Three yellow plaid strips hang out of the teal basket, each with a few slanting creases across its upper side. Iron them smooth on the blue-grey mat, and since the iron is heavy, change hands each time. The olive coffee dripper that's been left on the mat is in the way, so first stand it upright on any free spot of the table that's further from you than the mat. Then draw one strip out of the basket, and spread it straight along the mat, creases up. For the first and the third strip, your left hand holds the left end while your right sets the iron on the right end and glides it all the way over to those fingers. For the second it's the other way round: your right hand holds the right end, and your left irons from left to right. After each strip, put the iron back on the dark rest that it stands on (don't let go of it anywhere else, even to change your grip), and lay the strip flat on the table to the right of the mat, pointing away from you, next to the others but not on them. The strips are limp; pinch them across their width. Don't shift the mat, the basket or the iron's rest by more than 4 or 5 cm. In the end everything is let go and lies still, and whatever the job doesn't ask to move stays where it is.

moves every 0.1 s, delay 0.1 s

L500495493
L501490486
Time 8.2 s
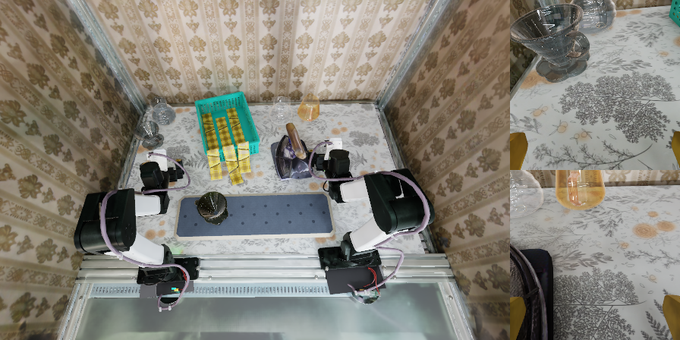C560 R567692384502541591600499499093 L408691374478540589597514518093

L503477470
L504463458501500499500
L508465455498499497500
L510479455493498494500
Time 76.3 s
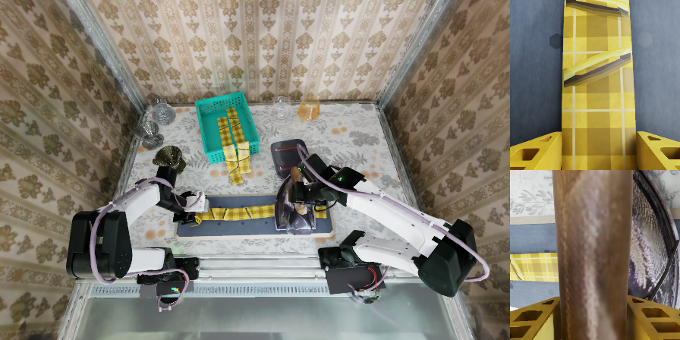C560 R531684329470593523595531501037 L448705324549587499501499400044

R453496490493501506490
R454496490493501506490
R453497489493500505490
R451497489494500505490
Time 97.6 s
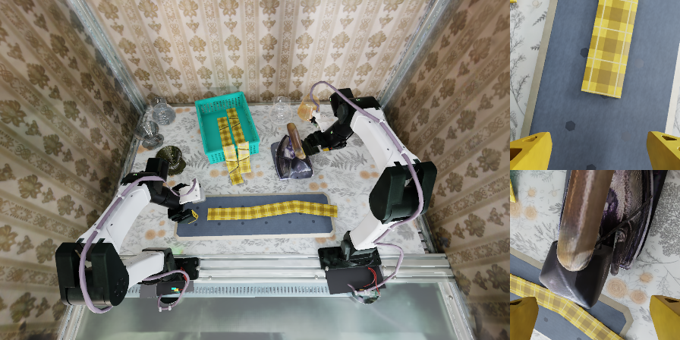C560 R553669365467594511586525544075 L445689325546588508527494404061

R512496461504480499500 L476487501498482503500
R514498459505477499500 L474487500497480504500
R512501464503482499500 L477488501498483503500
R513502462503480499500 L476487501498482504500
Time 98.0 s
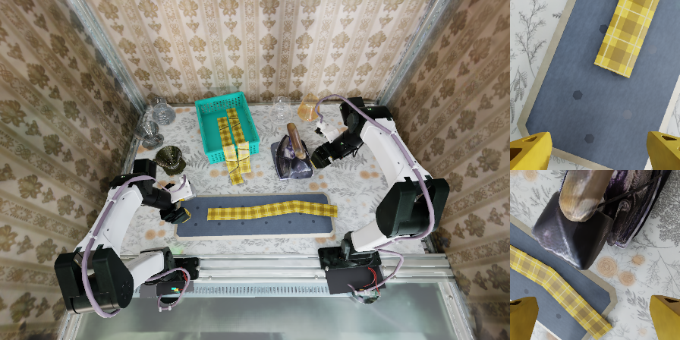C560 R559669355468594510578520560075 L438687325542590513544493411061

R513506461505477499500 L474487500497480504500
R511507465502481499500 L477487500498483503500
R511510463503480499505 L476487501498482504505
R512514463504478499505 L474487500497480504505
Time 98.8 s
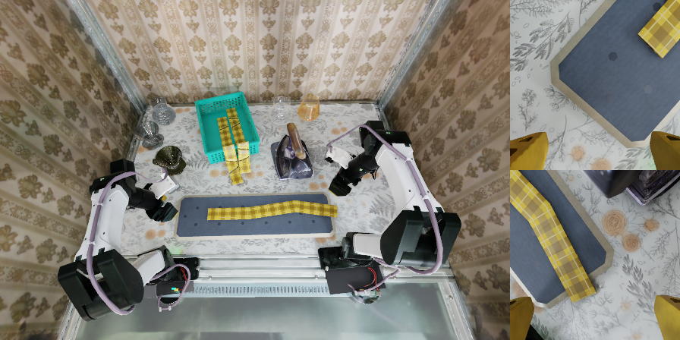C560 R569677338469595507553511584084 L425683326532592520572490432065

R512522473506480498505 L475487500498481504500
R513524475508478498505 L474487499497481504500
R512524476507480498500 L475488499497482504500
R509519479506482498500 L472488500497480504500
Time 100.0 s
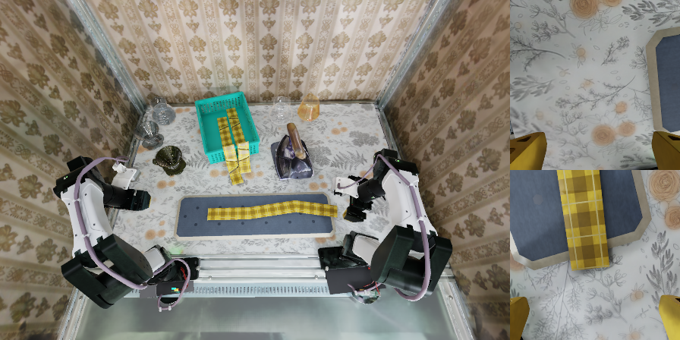C560 R576688326471595507524500597088 L399675326508597525600494492070

R498501496 L475492498496482503500
R498501497 L478492497497483503500
R498500498 L479492497497485503500
R498500498 L481493498497487503500
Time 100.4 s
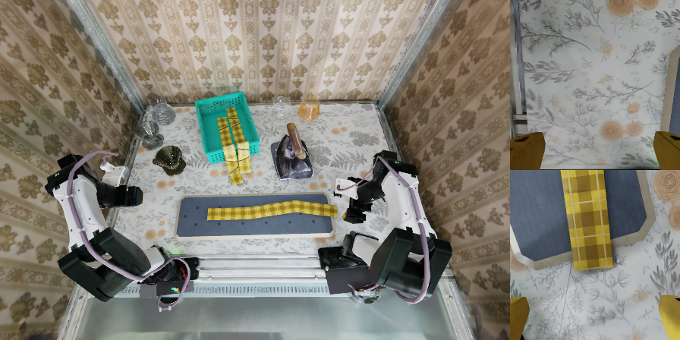C560 R576689325471595507524500597088 L393674326503597523600495508070

L482493498497488503500
L485494498498491503500
L485494498498491503500
L485494498498491503500
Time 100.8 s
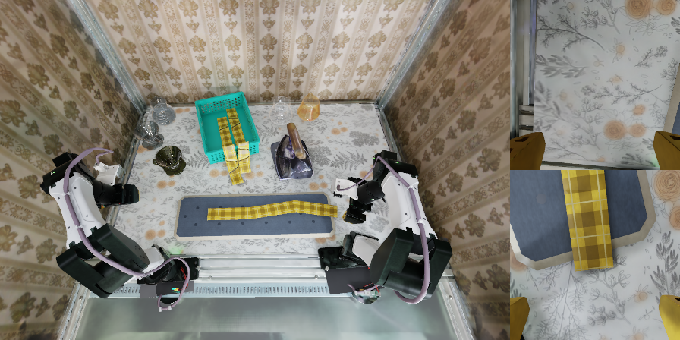C560 R576689325471595507524500597088 L391673326501598521599496515070

L484493499498491504500
L486494499498492503500
L489495499499494503500
L490495498499496503500
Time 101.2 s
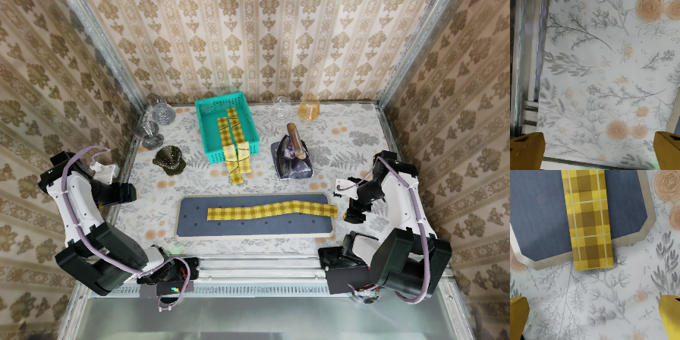C560 R576689325471595507524500597088 L389673326499598520598497521070

L491496498499497503500
L491496498499497503500
L492496499499497503500
L493496499499497502500
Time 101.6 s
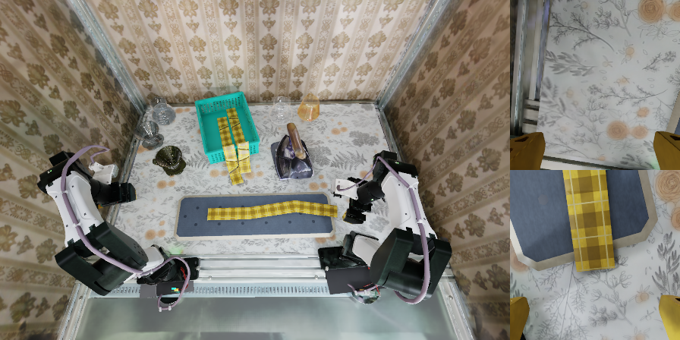C560 R575689325470595507524500597088 L388672326498598520598498522070

L495497500
L497499499
hold
hold
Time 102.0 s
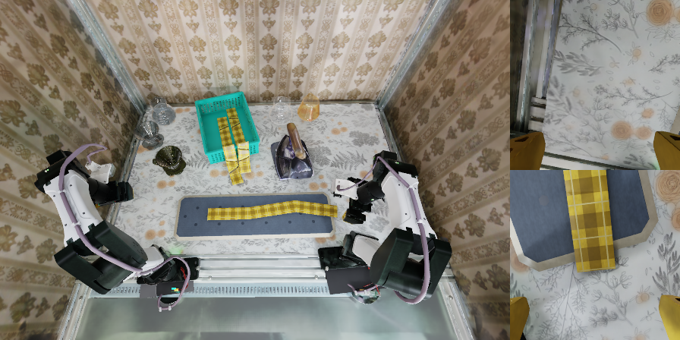C560 R575689325470595507524501597088 L387672326496598519597499524070

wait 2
R499507501500499500500
R497514502500497501500
R494524504501495502500
R494529510503493502500
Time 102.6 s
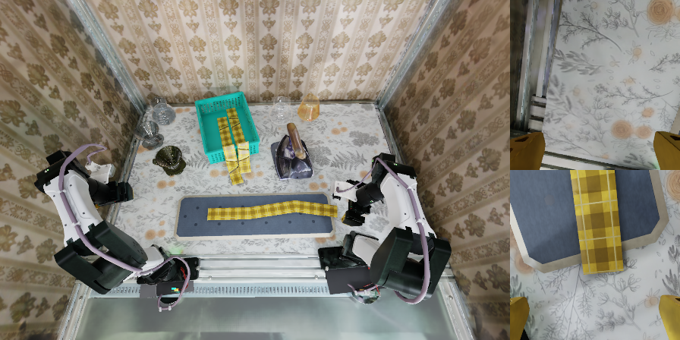C560 R574692323468595504523504597088 L387672326496598519597499524070

R494529513504492501500
R497521516506493500500
R499517516507494500500
R500515515506496500500
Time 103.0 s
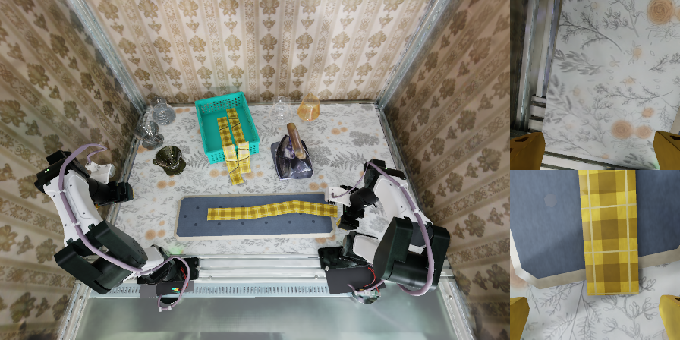C560 R572700323466594502519505598088 L387672326496598519597499524070

R499515512505496500500
R499514512505496499500
R500512511505496499500
R500510511504497499500
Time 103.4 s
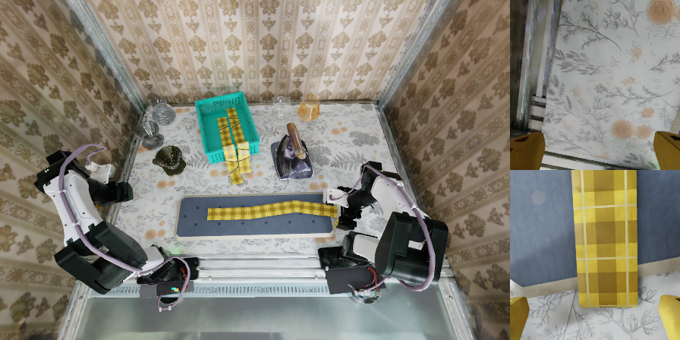C560 R571704324466594502517504599088 L387672326496598519597499524070

R500510510503498500500
R500510510503498500500
R500509509503498500500
R501506509503498499500
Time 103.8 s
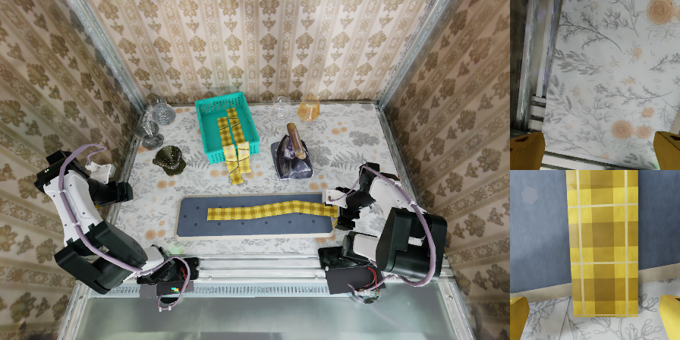C560 R571706324466594502516504599088 L387672326496598519597499524070

R501504508503498499500
R501503507503498499500
R501503507503498499500
R501503506
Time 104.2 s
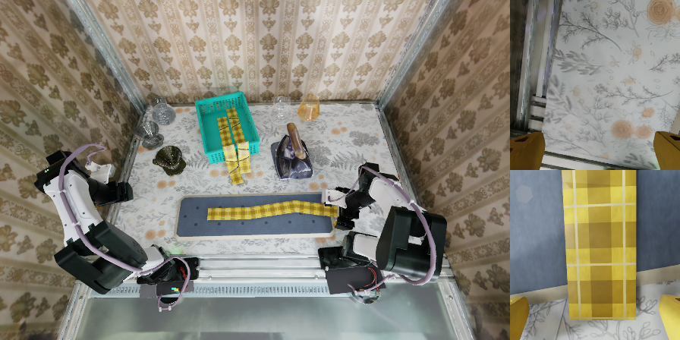C560 R571706325466594503516503599088 L387672326496598519597499524070

R501503506
R501502504
R500501502
hold
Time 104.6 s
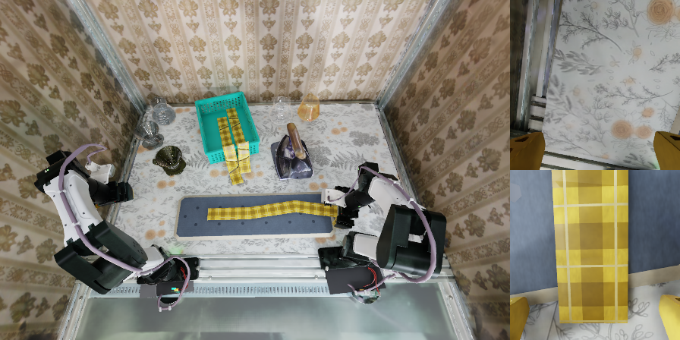C560 R571707326466594504515501599088 L387672326496598519597499524070

hold
hold
hold
R501500499499500500460
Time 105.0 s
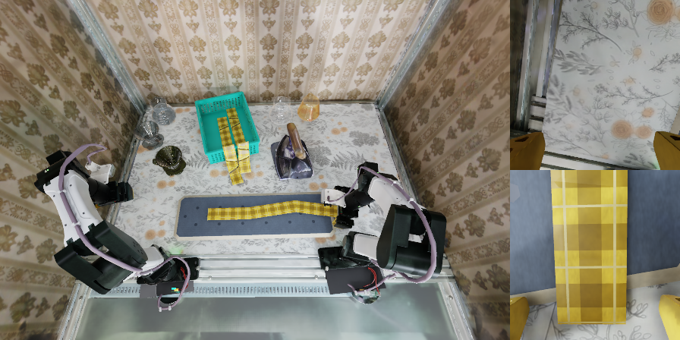C560 R571707326466594504514500599088 L387672326496598519597499524070

R501500499499500500460
R501500499499501500460
R501500499499501500460
R500500500499501500460
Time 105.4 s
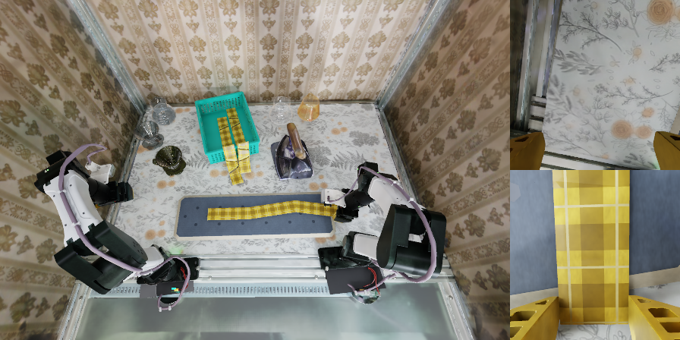C560 R571707326466594504514500599044 L387672326496598519597499524070

R500500499499501500460
R500500499499501500460
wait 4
R496491500500501502490
R492481499501501505490
R483460500502502510490
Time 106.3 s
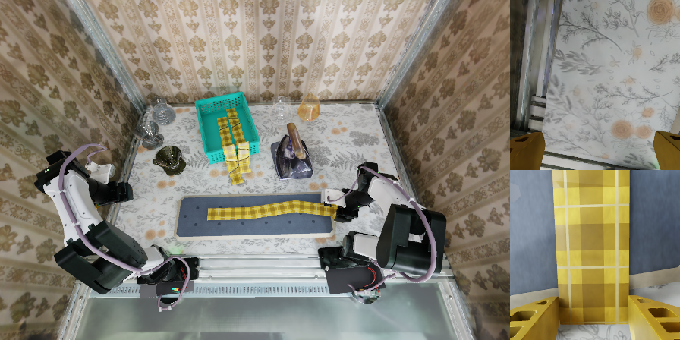C560 R571707326466594503514502599044 L387672326496598519597499524070

R474440502504503515490
R468428502505504519490
R463426497503504522490
R462426493501505523490
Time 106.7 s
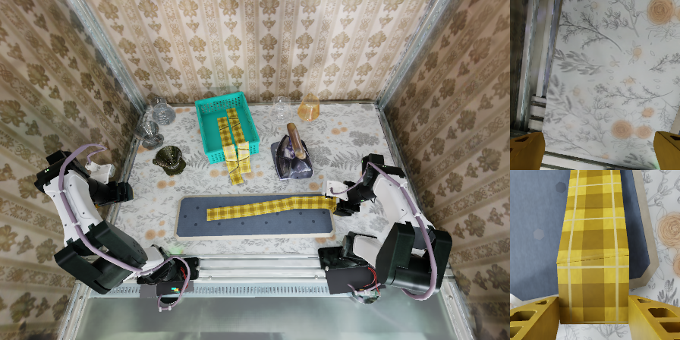C560 R565689328455589511517497598044 L387672326496598519597499524070

R462425493501505524490
R464423494502506524490
R467422495503507524490
R470420498504508525490
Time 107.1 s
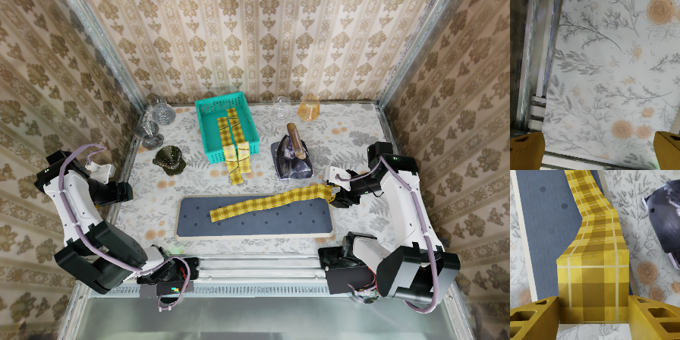C560 R556668329439578517523497597044 L387672326496598519597499524070

R473419500505509525490
R478418502507511525490
R483417504508513525490
R489417506510514525490
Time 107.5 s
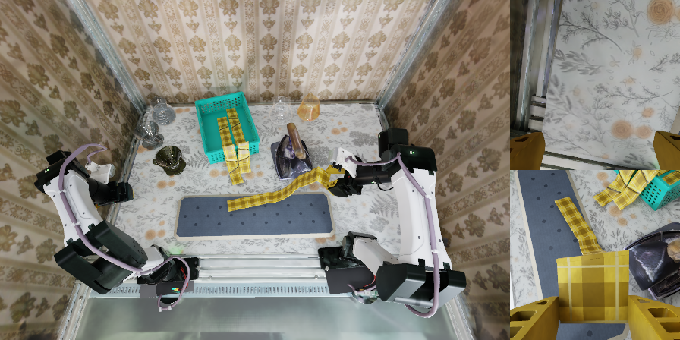C560 R550645331428563529534497594044 L387672326496598519597499524070

R493418509511515525490
R497421511512515524490
R499422513513515522490
R504423518516516520490
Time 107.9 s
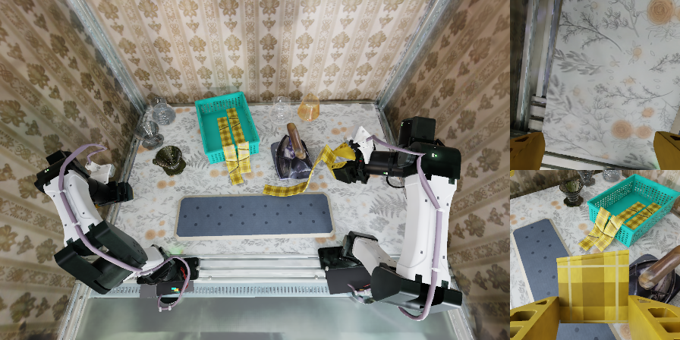C560 R550626335424546546552501585044 L387672326496598519597499524070

R507423520517517519490
R512426524518518517490
R516426526519519514490
R521429530520521511490
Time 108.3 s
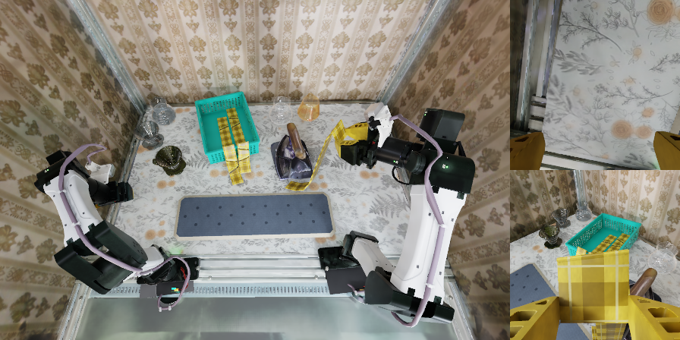C560 R554610343429529564568506573044 L387672326496598519597499524070

R527432532520523509490
R531440533519525505490
R535446534519525503490
R530452528518522501490
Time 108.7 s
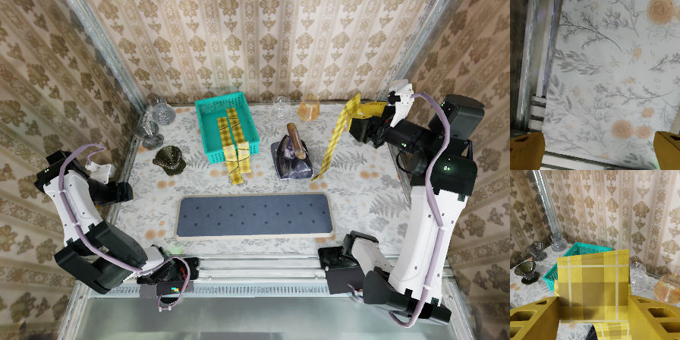C560 R561600352441518579581508558044 L387672326496598519597499524070

R532456530517521499490
R535459532516522498490
R535459531516522497490
R536460531517521497490
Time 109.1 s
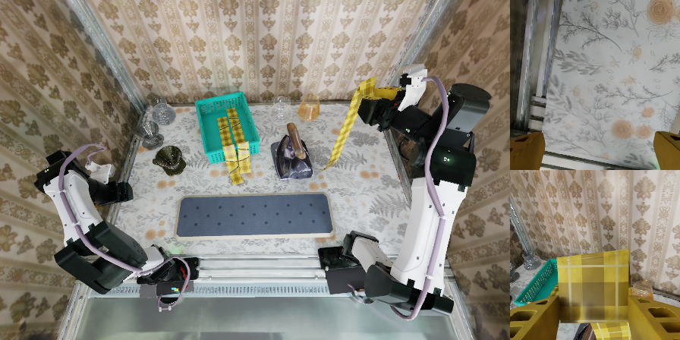C560 R569597363456516588590509543044 L387672326496598519597499524070

R536460531518520496490
R536458531518520496490
R527457521518516495490
R527456522518515495490
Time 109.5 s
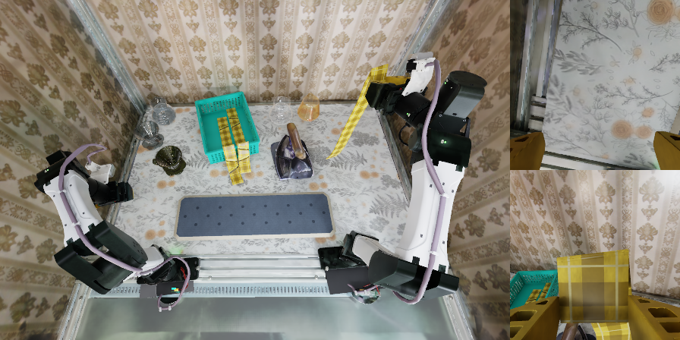C560 R579598374470516594595509529044 L387672326496598519597499524070

R527456524519514495490
R531455530519515495490
R524458522518512495490
R524457523518511495490
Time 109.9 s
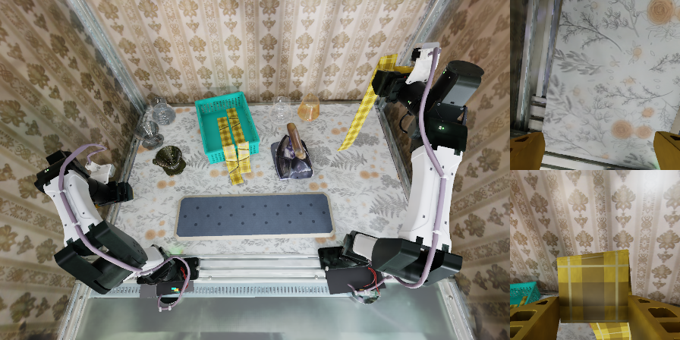C560 R586598384480514597598508519044 L387672326496598519597499524070

R524453524520510495490
R527452530521510495490
R522456523519509495490
R523456523519508495490
